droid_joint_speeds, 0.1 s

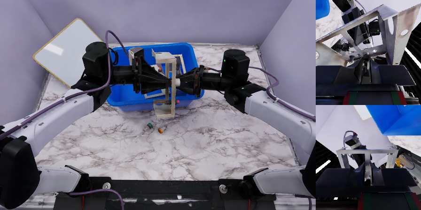R joints 21 87 55 11 -54 107, 304 -21 254, 22 95 -21, -60 -4 -80, 15. L joints -22 85 55 25 62 -101, 272 18 302, 10 -99 -5, 26 -2 96, 20. Camera -24 32 715, 47 0 -89, 1 -100 1

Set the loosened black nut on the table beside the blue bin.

[-0.01, 0.01, 0.02, -0.01, -0.01, 0.00, 1.00, 0.00, 0.00, 0.00, -0.01, -0.01, 0.00, 1.00]
